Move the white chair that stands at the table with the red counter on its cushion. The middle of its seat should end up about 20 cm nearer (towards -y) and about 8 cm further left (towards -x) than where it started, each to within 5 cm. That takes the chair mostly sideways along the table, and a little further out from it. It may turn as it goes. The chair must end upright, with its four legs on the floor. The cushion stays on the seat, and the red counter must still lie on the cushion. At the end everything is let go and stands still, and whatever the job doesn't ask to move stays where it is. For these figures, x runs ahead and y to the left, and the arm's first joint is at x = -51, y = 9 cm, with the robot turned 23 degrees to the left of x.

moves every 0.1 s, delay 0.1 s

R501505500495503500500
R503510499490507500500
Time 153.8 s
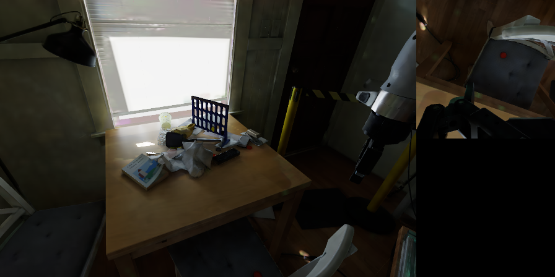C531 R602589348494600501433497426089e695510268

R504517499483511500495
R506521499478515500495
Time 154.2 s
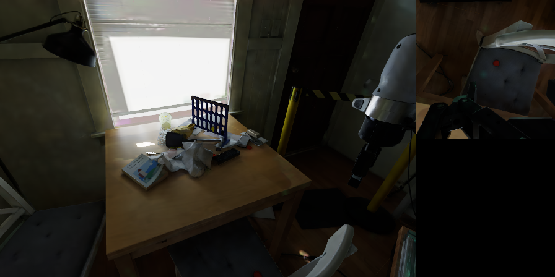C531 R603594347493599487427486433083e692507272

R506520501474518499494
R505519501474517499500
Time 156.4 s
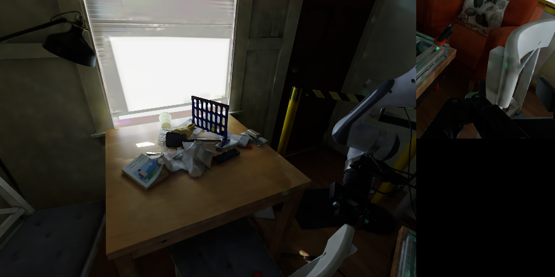C531 R608629342446529421417471547063e642504339

R496503501489508502500
R495502500489508502500
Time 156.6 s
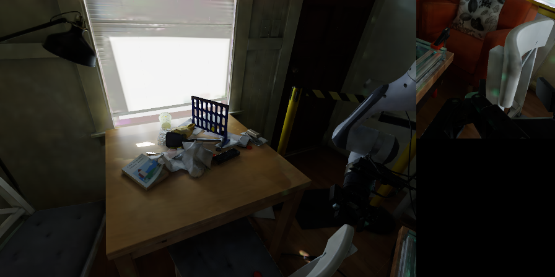C531 R608630341443525422418474551063e641506342

R495501501490507502500
R497500502493505502500
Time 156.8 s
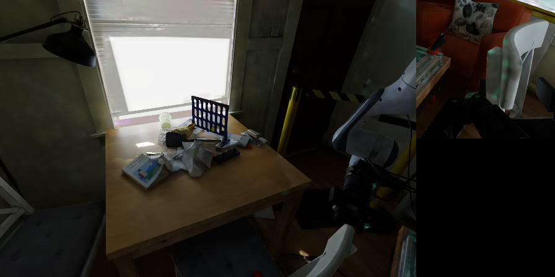C531 R608631341440521423420476555063e639508344

R497499504496503502500
R497497505498502501500
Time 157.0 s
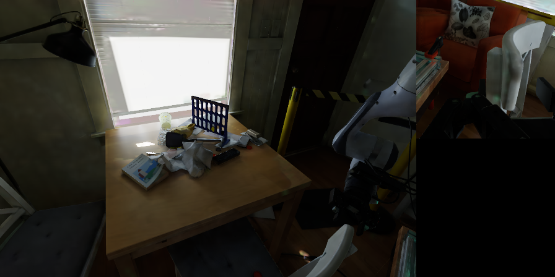C531 R608632340439519423421478558063e639510346

R497496505
R497495505
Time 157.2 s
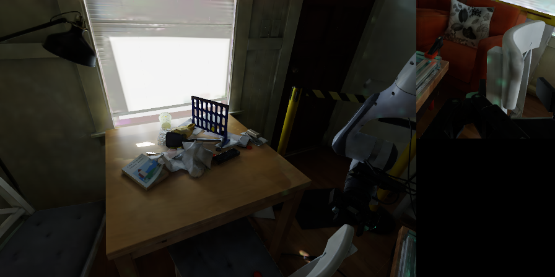C531 R608632340438518423421478558063e638510347

R498496504
R499497503
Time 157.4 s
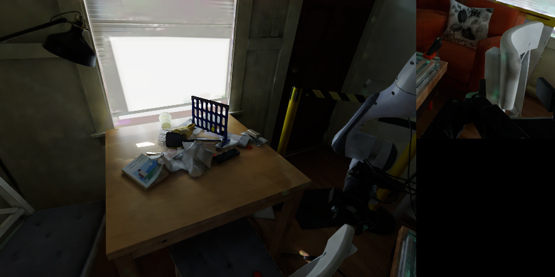C531 R607631341438518424422477558063e639510347

R499498501
hold
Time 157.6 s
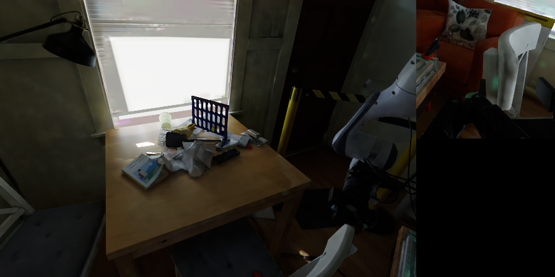C531 R607631341437517424422477559063e639510347

hold
hold
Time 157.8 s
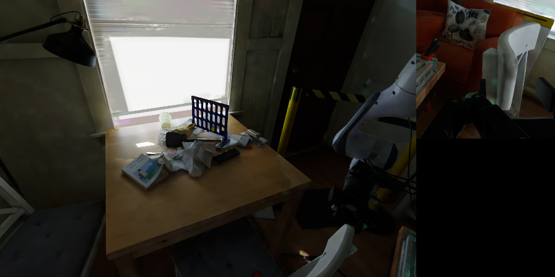C531 R607631341437517424423477559063e639510347

hold
hold
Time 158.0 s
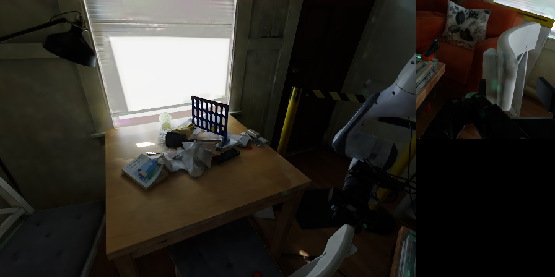C531 R607631341437517424422478559063e639510347

hold
R496501495
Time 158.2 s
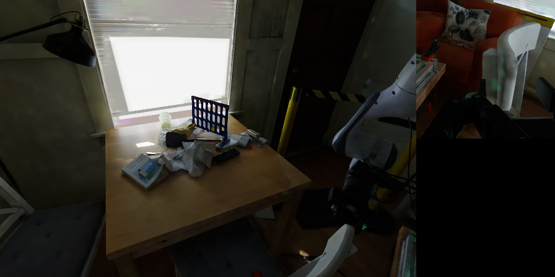C531 R607631341437517424422478559063e639510347

R492503490
R492503490
R492504486
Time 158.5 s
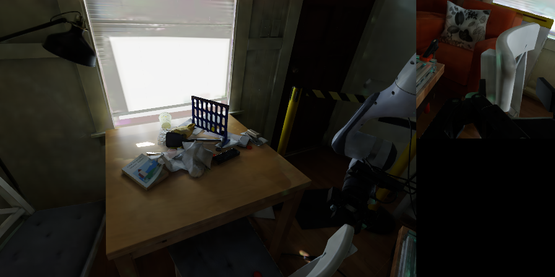C531 R606631341437516424423478559063e639510347

R492506485
R493507484
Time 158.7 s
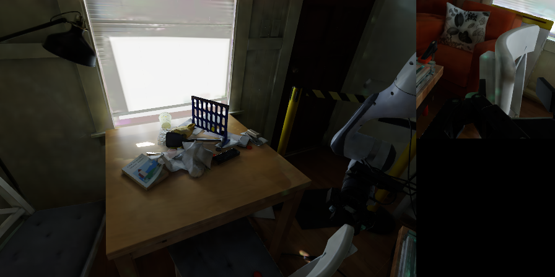C531 R604631340437515424423478560063e639510347

R495507487
R495508487
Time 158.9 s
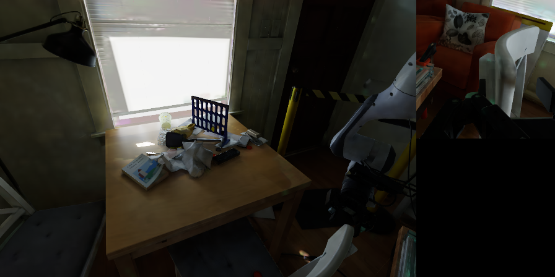C531 R603631338437514424423478560063e638510347

R495508488503500499500
R495508487503500499500
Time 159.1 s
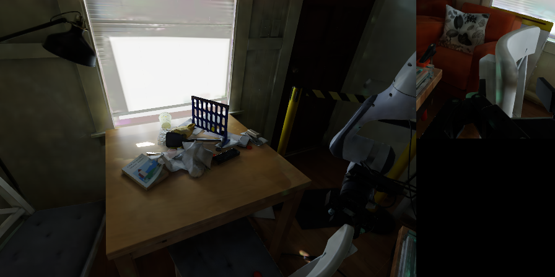C531 R603631337437514424423478560063e638510347

R495509487503500499500
R496509488503500499500
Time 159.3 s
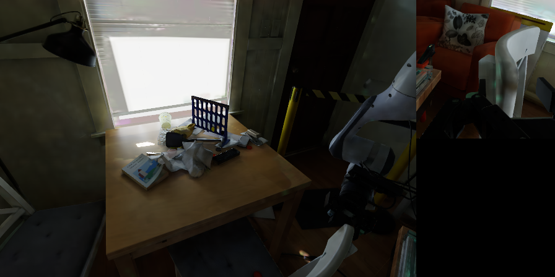C531 R602631336436514424423479560063e638510347

R498508490504499499460
R499507491504499499460
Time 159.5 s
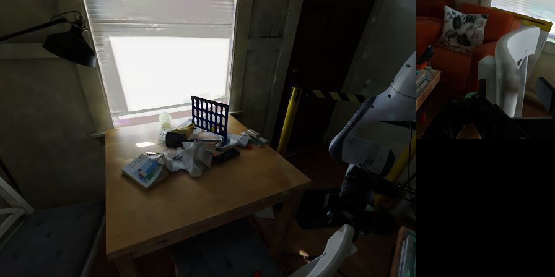C531 R601631336436514424423479561061e637510347

R500507493504499499460
R500506493504499499460
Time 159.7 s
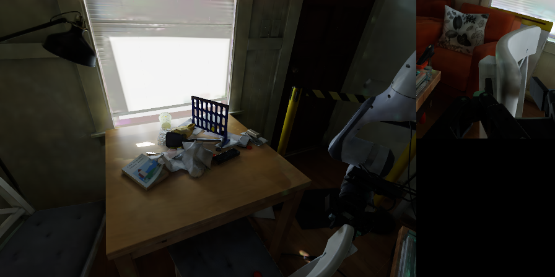C531 R601632335436514424423479561045e637510347

R501506494504500499462
R500506494504500499471
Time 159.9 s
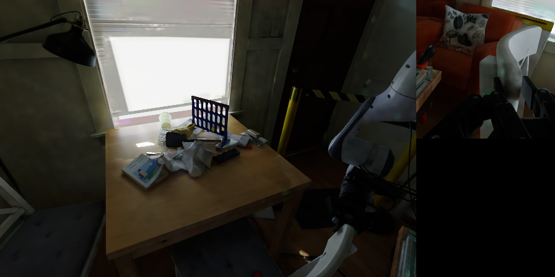C531 R601632335437514424423479560026e637510347

R498504497504500500479
R498504497503500500479
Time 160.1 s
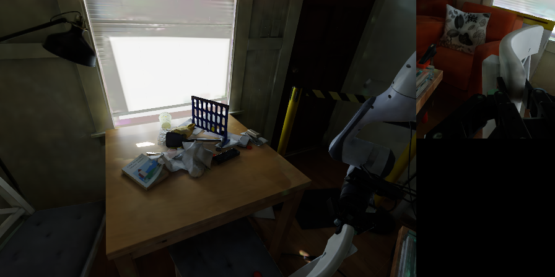C531 R601632334437515424423479560023e637510346

R498504497503500500479
R498504497
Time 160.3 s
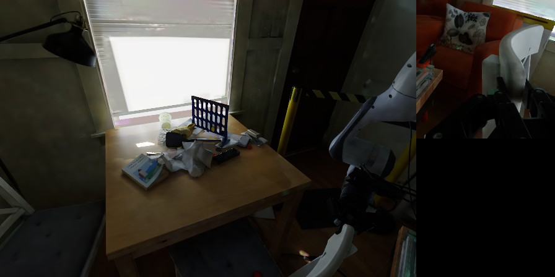C531 R601632334437515424423479560023e637510346

R498504497
R498504497
R498504497
R498504497
R498504497
R498504497
R498504497
R498504497
R498504497
R498504497
R498504497
R504503500
R509501503
R514498505
R518494507
R521491509503499500490
R525488511503498500490
R530488513502496500490
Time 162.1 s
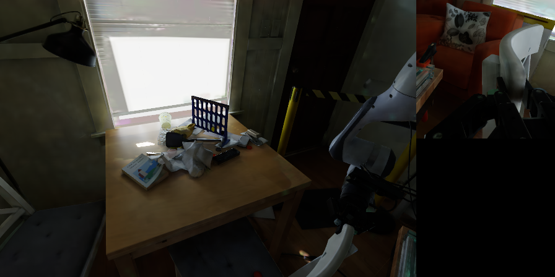C531 R602632335437516424422479560023e638510346

R534488515502495500490
R538488518501493501490
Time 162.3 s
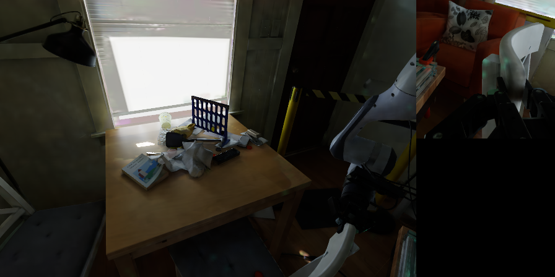C531 R603632335438517423422479559022e638509346

R541488521500492501490
R545488524499491502490
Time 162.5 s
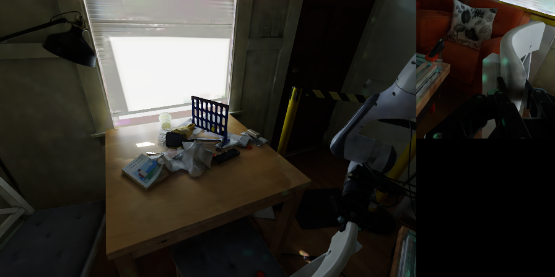C531 R606632337441519422420478555022e639509346

R547487526498490502490
R550487529497489502490
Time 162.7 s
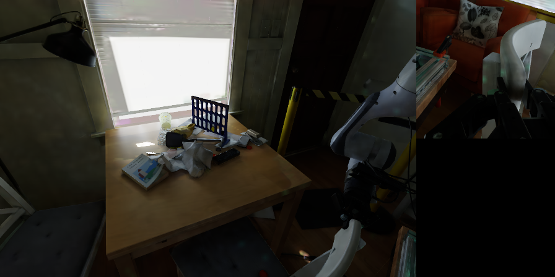C531 R610632339444520420417478552022e639510347

R551487531496488502490
R553487532496487502490
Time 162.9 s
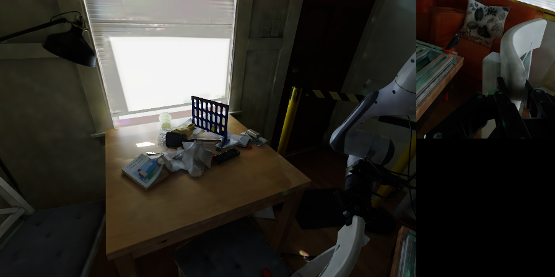C531 R615632343448521417415478548022e639511348

R553487533495487502490
R553487534495487502490
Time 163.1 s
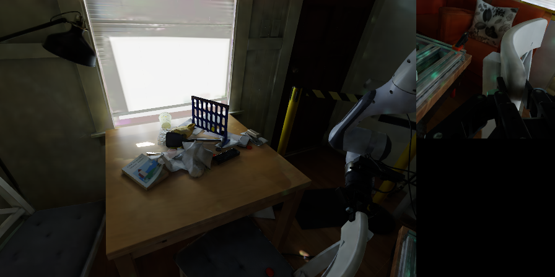C531 R619632346452522415413478543022e639513351

R553487535495487502490
R552487537495487502490
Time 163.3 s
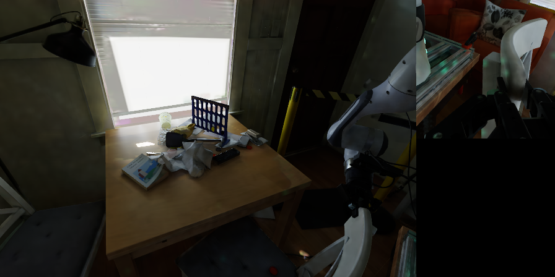C531 R624632350457522412410477538022e639515353

R551488538494487501490
R550488539494486501490
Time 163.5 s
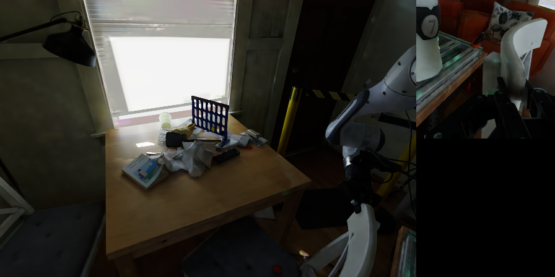C531 R629632354462522410409477533022e639517356

R548487540494486501490
R547487541494486501490
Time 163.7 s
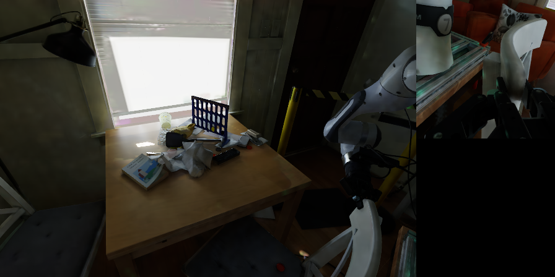C531 R634632359467521408407477528022e639520359

R546488542495486501490
R545488542495486500490
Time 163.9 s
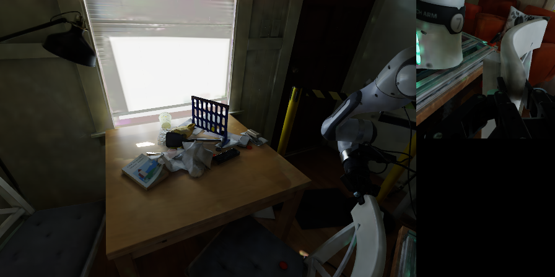C531 R638632364472521406405477523022e639523361

R545488543494486500490
R543488542494486500490
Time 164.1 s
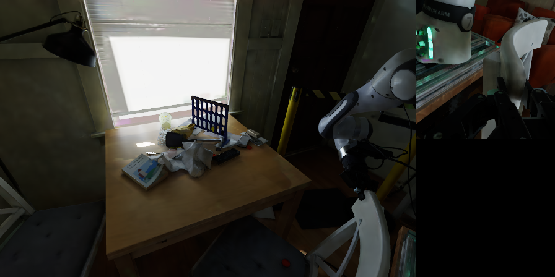C531 R641632369477522405404477518022e639526364

R540488539494487500490
R536488535494488500490
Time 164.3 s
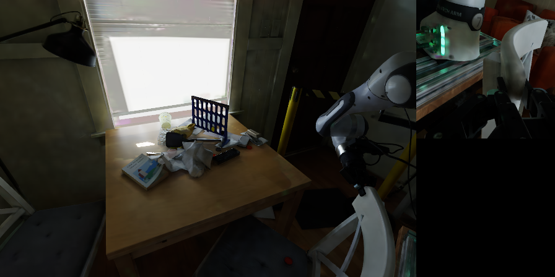C531 R645632373482521404404477513022e639529366

R532488530495490500490
R529488526495491500490
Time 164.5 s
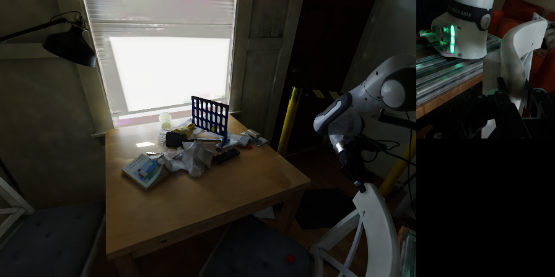C531 R648632377486521403403477509022e640532368

R526488523495492500490
R525488520495493500490
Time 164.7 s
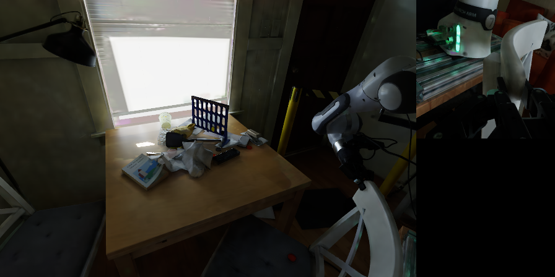C531 R649632380489521403403477506022e640534369

R524488517495494500490
R523488517495494500490
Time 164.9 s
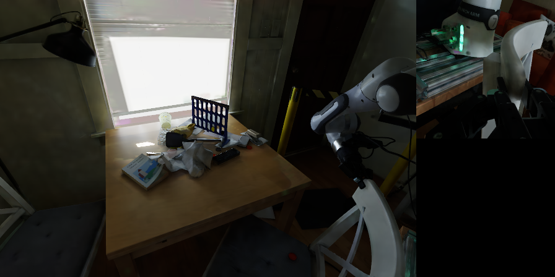C531 R650632382491521403403477504022e640535370

R523488516495494500490
R523488517495494500490
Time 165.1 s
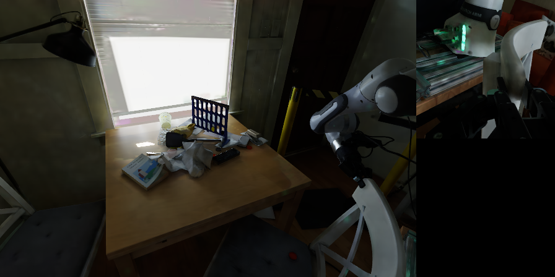C531 R651632383492521403403477503022e640536371

R522488514495494499490
R521488512495495499490
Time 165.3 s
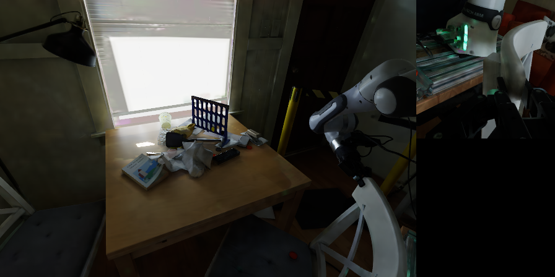C531 R651632384493521402403477502022e640537371

R520488509495496499490
R519488508495496500490
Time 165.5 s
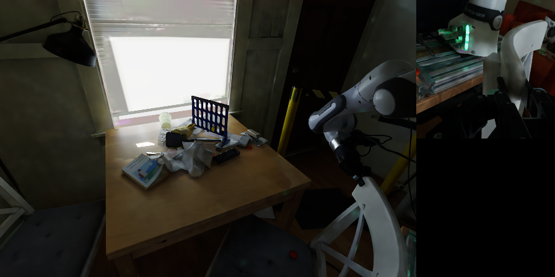C531 R652632385494520402403477502022e640538372

R519488507496496500490
R519488507496496500490
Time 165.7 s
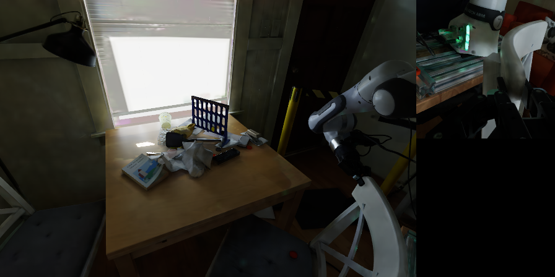C531 R652632385494520402403477501022e640538372

R519488507496497500490
R519488507496497500490
R510494503498498500525
R500500500500500500525
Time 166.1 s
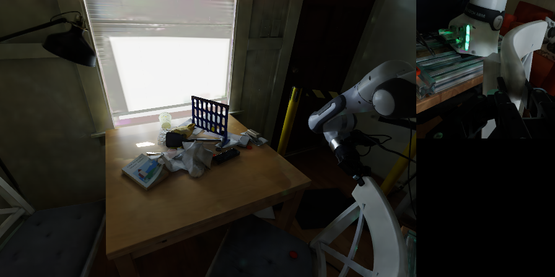C531 R652632385494520402403477501022e640538372

R500499506501500500540
R501499511502501500540
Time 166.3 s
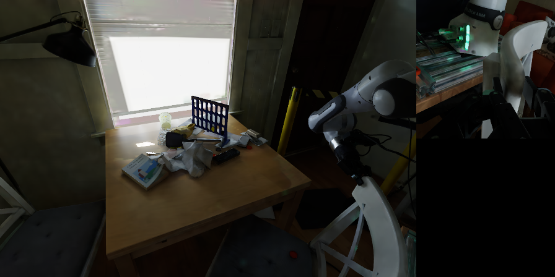C531 R652632385494521402403477501036e640538372

R500498521503501500540
R499498526504502499538
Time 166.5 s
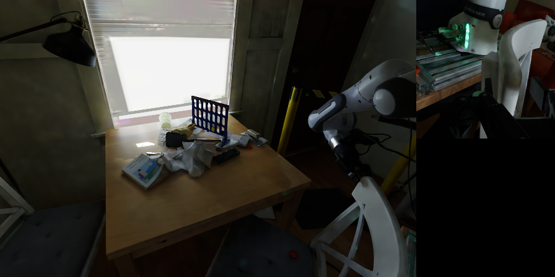C531 R651632387494522403403477501055e640538372

R499498528504502499529
R500499522502502499520
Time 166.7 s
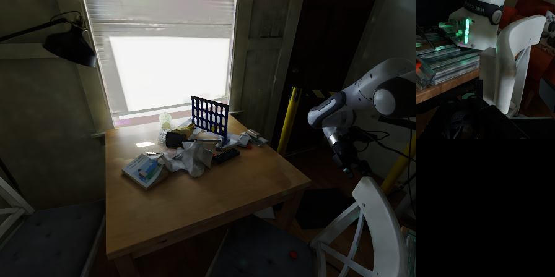C531 R650631391493526404403476500074e640538372

R500500518500501499510
R499501514
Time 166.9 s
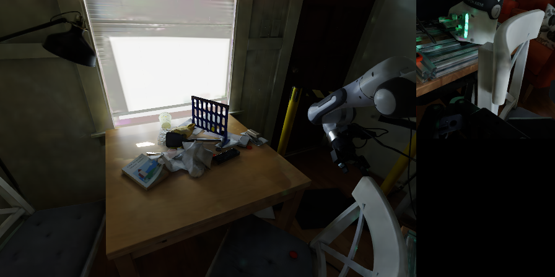C531 R650631394493530405403476500089e641538372

R498501512498501499500
R498502511497501499500
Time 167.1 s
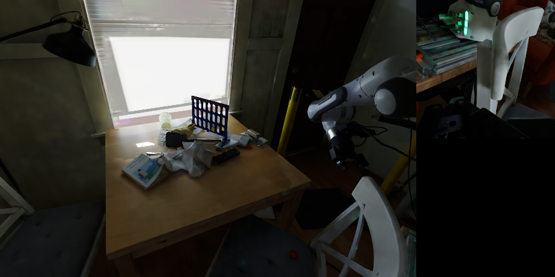C531 R649630397492531405403476500089e641538372

R499502510497501499500
R499502509497501499500
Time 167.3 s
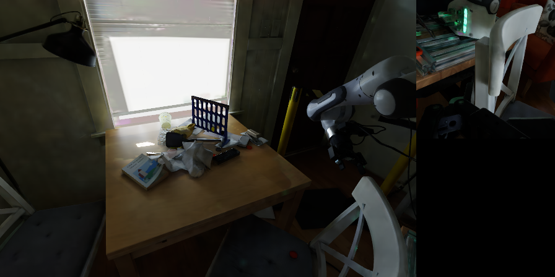C531 R649630398492533406403476500089e641539372

R500502509497501499500
R500502506496501499500
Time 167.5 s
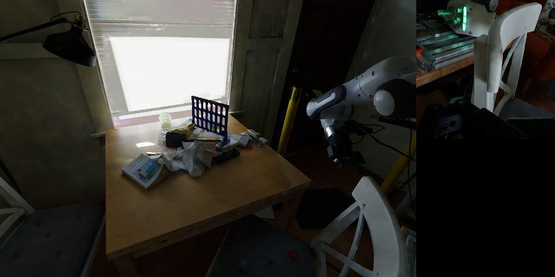C531 R648630400492534406403476500089e641539373

R502502504495501499500
R502503501495501499500
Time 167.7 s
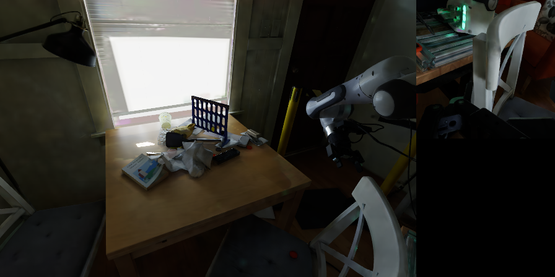C531 R648630401492534406403476500089e642539373

R503503500495501499500
R503503499495501499500
